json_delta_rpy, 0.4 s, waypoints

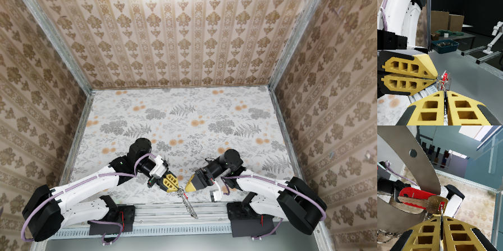R 43 -36 246, -58 82 3, -26 -21 94, 2. L 49 10 246, -59 -80 -9, -81 58 10, 2. Camera -148 -39 973, 53 -1 -85, -3 -100 -1

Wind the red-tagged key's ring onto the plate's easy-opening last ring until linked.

{"right": {"position": {"x": 9.8, "y": -0.3, "z": 4.2}, "rotation": {"roll": 0.0, "pitch": 0.5, "yaw": -1.6}, "grip": 0.00}, "left": {"position": {"x": -1.2, "y": 0.3, "z": 2.5}, "rotation": {"roll": -0.7, "pitch": -0.3, "yaw": -0.4}, "grip": 0.00}}
